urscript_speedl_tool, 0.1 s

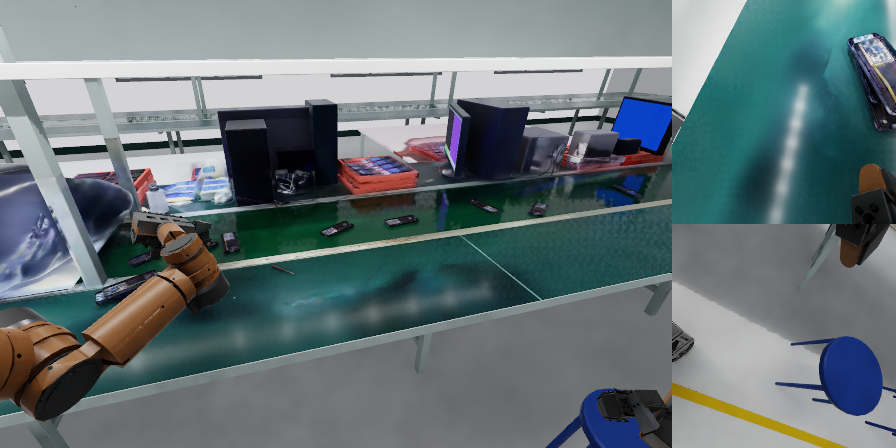R 555 571 358, 1 83 56, -100 0 2, 150, tips -94 -46 167, -184 -207 116, -161 -231 111, -38 -91 42, -19 -109 35. L -463 511 747, -12 98 -15, -94 -6 35, 77, tips -94 68 154, -122 148 153, -97 167 151, -37 90 43, -18 109 35. Base. Camera 600, 0 47 89, 100 1 0

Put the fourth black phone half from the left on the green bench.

speedl(in_tool([0.000, 0.000, 0.000, 0.00, 0.00, 0.00]), a=5) # right
rq_move(0) # right
set_thumb([0.000, 0.000, 0.000]) # right
set_index([0.000, 0.000, 0.000]) # right
set_middle([0.000, 0.000, 0.000]) # right
set_ring([0.000, 0.000, 0.000]) # right
set_little([0.000, 0.000, 0.000]) # right
speedl(in_tool([0.000, 0.000, 0.000, 0.00, 0.00, 0.00]), a=5) # left
rq_move(126) # left
set_thumb([0.000, 0.000, 0.000]) # left
set_index([0.000, 0.000, 0.000]) # left
set_middle([0.000, 0.000, 0.000]) # left
set_ring([0.000, 0.000, 0.000]) # left
set_little([0.000, 0.000, 0.000]) # left
set_base([0.039, -0.008, -0.08])
